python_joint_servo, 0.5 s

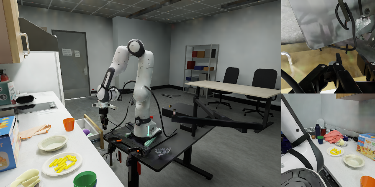R joints -58 -7 7 -170 26 159 -59, 194 -235 158, 9 12 -99, 28 95 14, 34. Camera 869 803 707, -71 -67 -22, -69 73 0
arm.servo_j([-1.014, -0.114, 0.127, -2.964, 0.457, 2.780, -1.035])
arm.gripper.move(0.034)

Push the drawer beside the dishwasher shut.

arm.servo_j([-0.934, 0.026, 0.126, -2.902, 0.848, 2.886, -1.379])
